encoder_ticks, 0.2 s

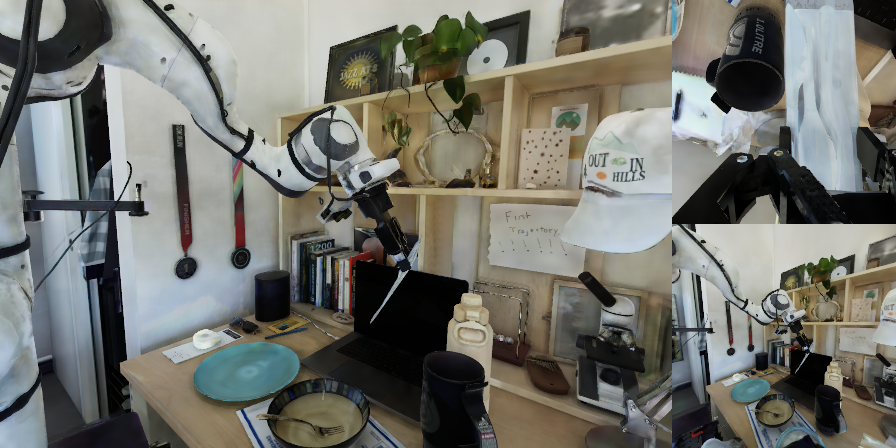R joints 0 0 -8 -116 -32 131 69, 613 -154 340, 24 -41 -88, 86 50 1, 51. Camera 73 -536 498, 67 74 -12, 74 -67 1
2050,2048,1961,724,1689,3543,2834,51

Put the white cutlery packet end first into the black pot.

2050,2070,1961,762,1674,3529,2841,12
